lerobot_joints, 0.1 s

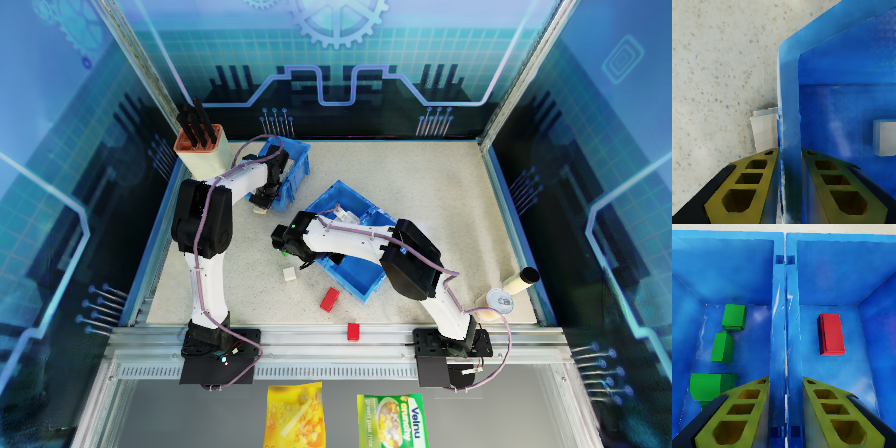R joints 64 127 102 -81 42 112, 263 -21 103, 51 -47 -72, -67 -74 1, 23. L joints -16 122 90 -48 -21 -83, 438 241 47, 25 31 -92, 92 -38 12, 14. Camera -113 2 847, 50 0 -87, 0 -100 0
{"right_j1.pos": 64.4, "right_j2.pos": 126.5, "right_j3.pos": 102.2, "right_j4.pos": -81.4, "right_j5.pos": 42.1, "right_j6.pos": 112.1, "right_grip.pos": 24, "left_j1.pos": -15.6, "left_j2.pos": 122.3, "left_j3.pos": 90.5, "left_j4.pos": -48.2, "left_j5.pos": -20.8, "left_j6.pos": -83.5, "left_grip.pos": 15}

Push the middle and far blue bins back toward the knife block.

{"right_j1.pos": 60.6, "right_j2.pos": 125.9, "right_j3.pos": 102.2, "right_j4.pos": -76.6, "right_j5.pos": 43.1, "right_j6.pos": 104.7, "right_grip.pos": 0, "left_j1.pos": -15.9, "left_j2.pos": 125.0, "left_j3.pos": 95.0, "left_j4.pos": -50.4, "left_j5.pos": -20.8, "left_j6.pos": -83.8, "left_grip.pos": 0}
